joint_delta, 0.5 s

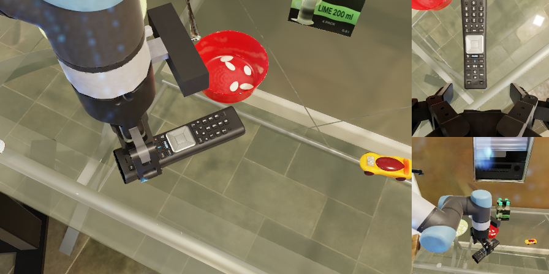R joints -205 -79 121 -132 -90 -46, 480 -80 100, -1 0 -100, 35 -94 -1, 81. Camera 553 -310 558, 3 45 -89, 100 -7 0

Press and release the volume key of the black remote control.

R501497496502499496504
